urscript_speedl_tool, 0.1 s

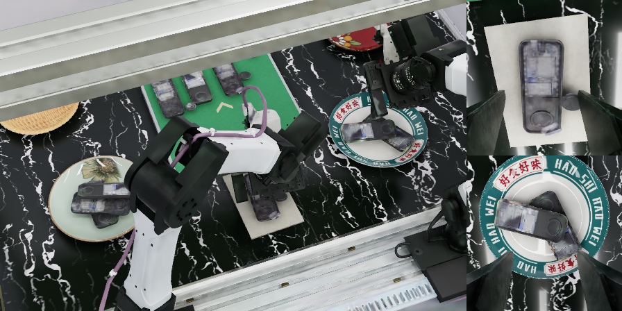R 306 1080 943, -18 83 53, 94 -1 33, 64. L 53 1161 804, -17 82 55, 96 2 26, 78. Camera 1198, 0 80 61, 100 0 0

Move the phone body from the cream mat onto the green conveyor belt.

speedl(in_tool([0.000, 0.000, 0.000, 0.00, 0.00, 0.00]), a=5) # right
rq_move(66) # right
speedl(in_tool([-0.009, 0.001, 0.013, 0.00, 0.00, 0.00]), a=5) # left
rq_move(26) # left
